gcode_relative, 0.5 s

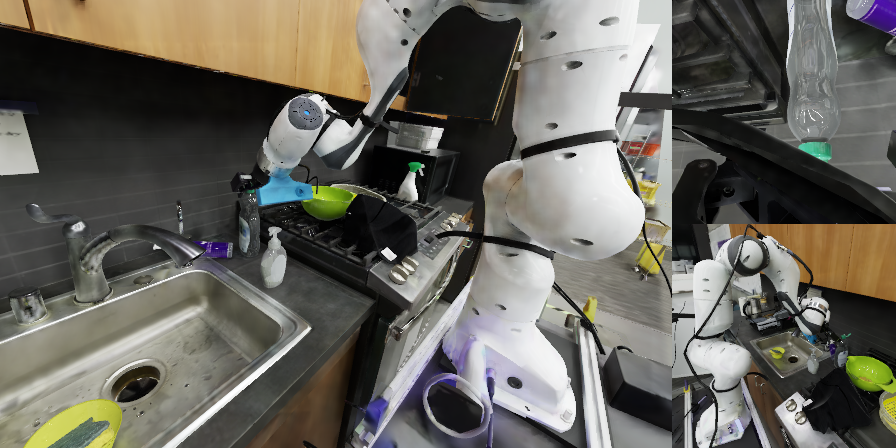R 637 76 347, 71 -19 -68, 25 97 0, 88. Camera 8 525 585, 55 -75 -38, -77 -63 12

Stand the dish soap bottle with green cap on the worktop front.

G91 G1 X35.9 Y-10.6 Z-34.6 A0.0 B0.2 C1.0 S79.6
